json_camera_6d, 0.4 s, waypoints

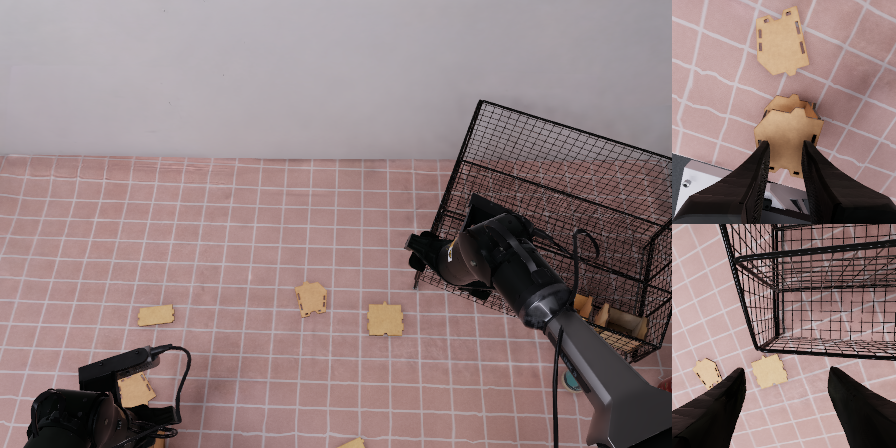R 154 67 862, -10 23 97, 91 43 0, 65. L -277 294 822, -2 43 90, 94 -28 16, 25. Camera 939, 1 -47 -88
{"right": {"position": [0.154, 0.067, 0.862], "rotation": [0.413, -0.876, 0.249, 0.905, 0.425, -0.005], "gripper": 0.065}, "left": {"position": [-0.277, 0.294, 0.822], "rotation": [-0.326, -0.854, 0.404, 0.945, -0.285, 0.161], "gripper": 0.025}}

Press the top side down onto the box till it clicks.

{"right": {"position": [0.154, 0.067, 0.862], "rotation": [0.413, -0.876, 0.249, 0.905, 0.426, -0.006], "gripper": 0.066}, "left": {"position": [-0.279, 0.288, 0.813], "rotation": [-0.130, -0.872, 0.473, 0.991, -0.108, 0.073], "gripper": 0.065}}
